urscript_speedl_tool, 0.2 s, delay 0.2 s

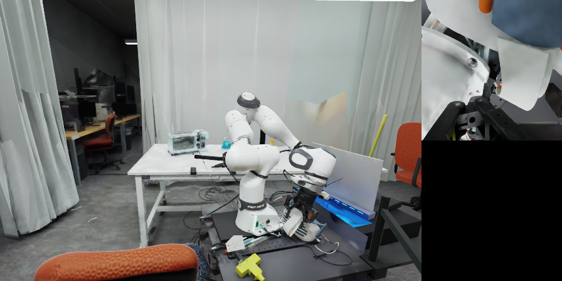R 371 560 811, -37 93 -5, 60 20 -78, 67. Camera 665, 0 22 97, 100 0 0

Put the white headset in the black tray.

speedl(in_tool([0.002, 0.002, 0.001, 0.00, 0.00, 0.00]), a=5)
rq_move(63)
